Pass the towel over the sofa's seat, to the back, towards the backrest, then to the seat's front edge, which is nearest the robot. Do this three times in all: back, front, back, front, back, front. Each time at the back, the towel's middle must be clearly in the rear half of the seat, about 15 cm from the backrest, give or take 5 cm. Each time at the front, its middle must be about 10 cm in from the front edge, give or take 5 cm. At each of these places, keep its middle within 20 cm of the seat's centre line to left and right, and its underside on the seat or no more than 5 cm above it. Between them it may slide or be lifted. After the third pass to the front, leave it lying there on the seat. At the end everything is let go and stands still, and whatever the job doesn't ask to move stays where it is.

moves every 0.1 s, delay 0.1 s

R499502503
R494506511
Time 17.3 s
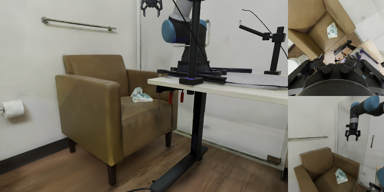C514 R514443571500600501599500511085

R488514524
R482524537500498500500
R477534547
R473544554499497500500
R469555559499497500500
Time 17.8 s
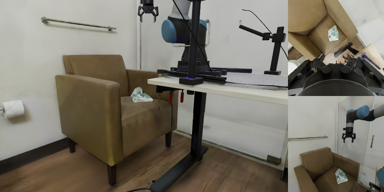C514 R506453588500600501599500513085

R468567561499497500500
R467578560500497500500
R469588556499497499500
R471596550499496499500
R474603543499496499500
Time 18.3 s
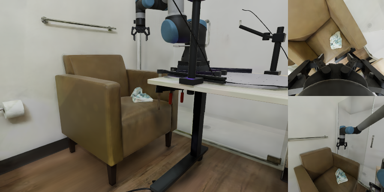C514 R492488615500600500598500518085

R478606534500496500500
R482608525500496500500
R487605515499497500500
R491600507499497500500
R495590500
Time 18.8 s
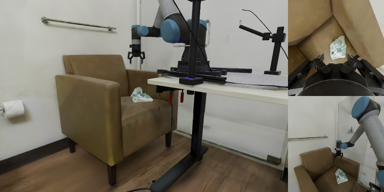C514 R485530626500600500598500522085

R498579495500497500500
R500565492
R501550492
R501531494499499499500
R500514496
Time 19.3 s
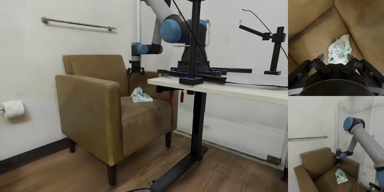C514 R485561625500600501597500525085

R500504497
R500502497
R501502498
R501502498
R501501498
R500501498
R500501498
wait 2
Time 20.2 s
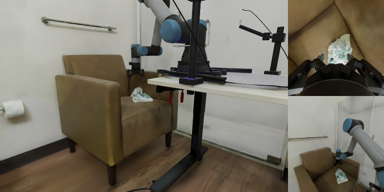C514 R484562624500600500597500525085

hold
R502506499
R503511498
R504515498
R504515498
R504515499
R504515499
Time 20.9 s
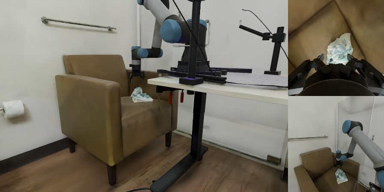C514 R486568623500600500597500526085

R503515500
R502515501
R501515502
R501515502
R501515502
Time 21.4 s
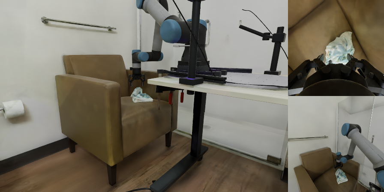C514 R486575622501600500597500526085

R501514502
R501509503
R500508503
R500508503
R500510503
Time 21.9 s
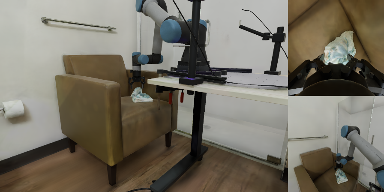C514 R486580622501600499597500526085

R500506503
R500505502
R500505502
R500504502500500501488
R500501503500500501488
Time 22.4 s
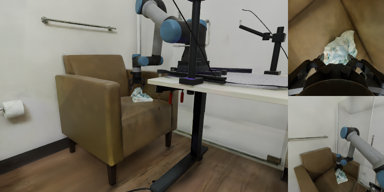C514 R486582622500600500597500526085

R500497502500500501477
R499495502500500500487
R499493502500500500479
R499493501500500500489
R500493501501500501480
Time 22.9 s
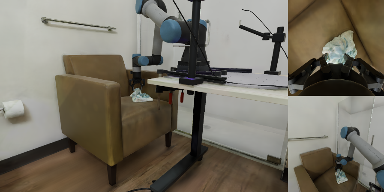C514 R486581623500600499597500526053

R500493501500500501488
R500493501500500500478
R499493501500500500487
R499492502501500500460
R499492502501500501467
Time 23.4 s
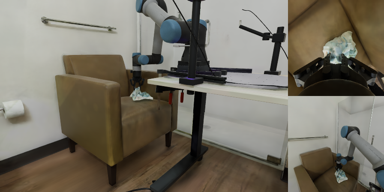C514 R487579622500600499597500526033

R499492502500500500467
R499494502500500500467
R499494502
R499494503
R499494503
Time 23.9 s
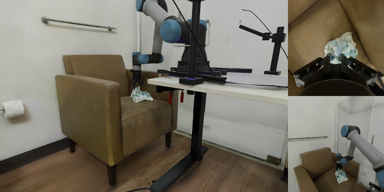C514 R487578622501600499597500526033

R499495503
R499496502
R499497502
R500498502
hold
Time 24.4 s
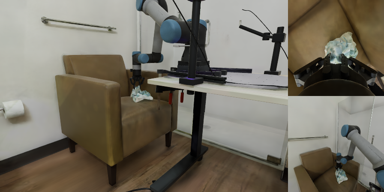C514 R487577623500600499597500526033

hold
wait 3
R494499500
R488499500
R483499500
R482500500
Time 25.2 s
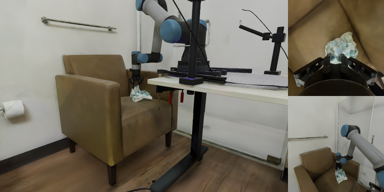C514 R483576623500600500597500526032

R482501499
R482502499
R485502498
R485503498
R485503497
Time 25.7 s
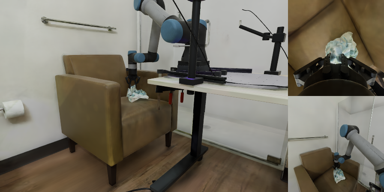C514 R476575624500600500597500526032

R483504498
R484504497
R483505497
R483504497
R485504497
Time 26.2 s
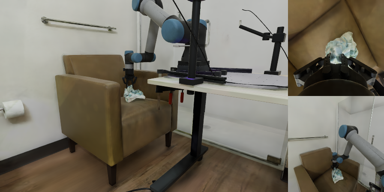C514 R469575624500600500597500526032

R486504497
R485505497
R483505498
R483505497
R484505497
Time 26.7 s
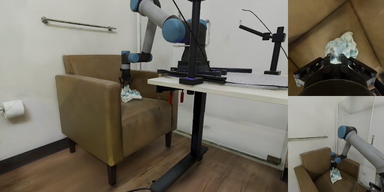C514 R462575624500600500597500526032

R484505497
R485505497
R485505497
R485505497
R484505498
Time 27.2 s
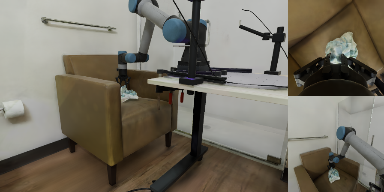C514 R455576624500600500597500526032

R483505497
R483505497
R483505497
R486505497
R486505497
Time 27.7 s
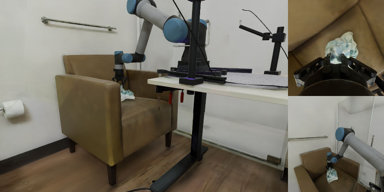C514 R447576624500600500597500526032

R485505497
R483506497
R483506497
R484506497
R484505497
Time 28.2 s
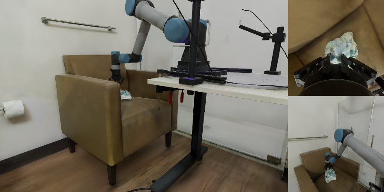C514 R440576624500600500597500526032

R486505497
R496505492
R506504489
R512503485
R512501487
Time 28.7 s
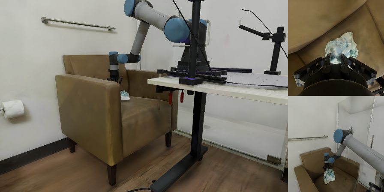C514 R439577622500600500597500526032

R512500487
R512500488
R512499488
R510500491
R510499491
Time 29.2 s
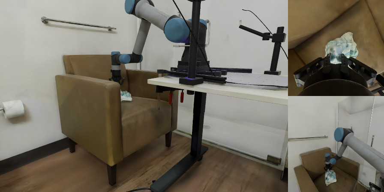C514 R444577616500600500597500526032

R510499491
R512499489
R513499489
R513499489
R513499489
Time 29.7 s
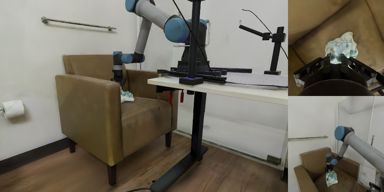C514 R449576612500600500597500526032

R512499489
R510499491
R510499491
R511499491
R513499489
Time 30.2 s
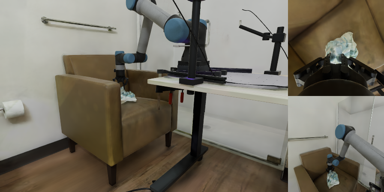C514 R454576607500600500597500526032

R513499489
R512499489
R512499489
R513499489
R510499491
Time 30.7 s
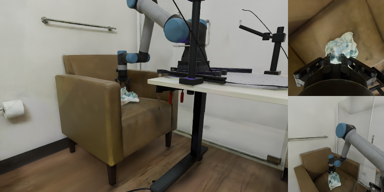C514 R459575602500600500597500526032

R510499491
R510499491
R513499489
R513499489
R513499488
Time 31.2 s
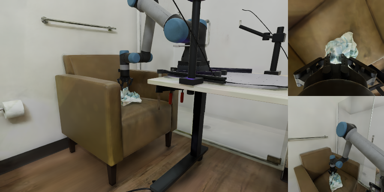C514 R464575598500600500597500526032

R512499488
R512499488
R509500492
R510500492
R511499491
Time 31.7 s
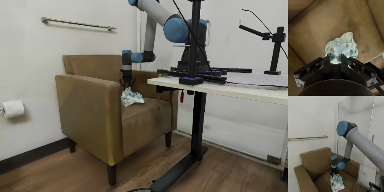C514 R469574594500600500597500526032

R513499488
R513499489
R513500489
R513499489
R512499488
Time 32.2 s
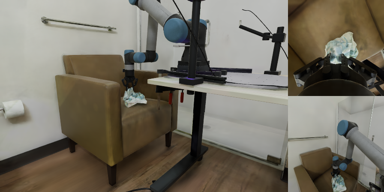C514 R474574589500600500597500526032

R509499492
R510500492
R511500491
R513500488
R512499488
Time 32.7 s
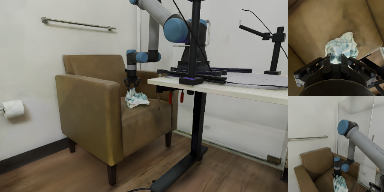C514 R479574584500600500597500526032

R513499489
R513499489
R513500489
R509500491
R501501499
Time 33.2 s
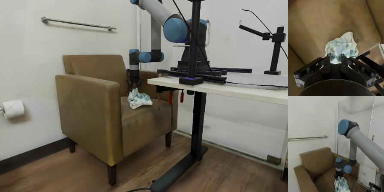C514 R484573580500600500597500526032

R493501507
R488501511
R488501510
R488501510
R488501510
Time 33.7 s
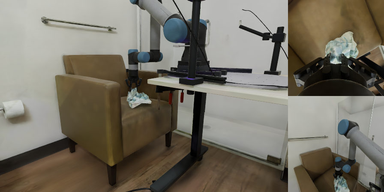C514 R480573584500600500597500526032

R487502510
R490502507
R491503507
R491503507
R488503509
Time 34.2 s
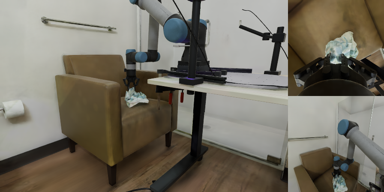C514 R475573588500600500597500526032

R488504509
R488504509
R488505509
R488504508
R491504505
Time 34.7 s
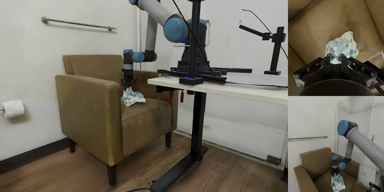C514 R470574594500600500597500526032

R491504505
R491505506
R488505509
R488505509
R488504509
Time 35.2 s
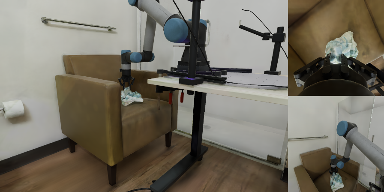C514 R465574598500600500597500526032

R488505508
R488505508
R491505505
R492504506
R491504506
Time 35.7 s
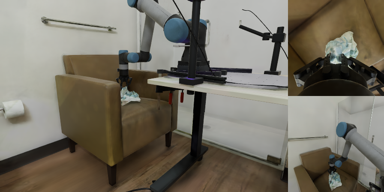C514 R460574602500600500597500526032

R488505509
R488505508
R488506508
R488505508
R488506508
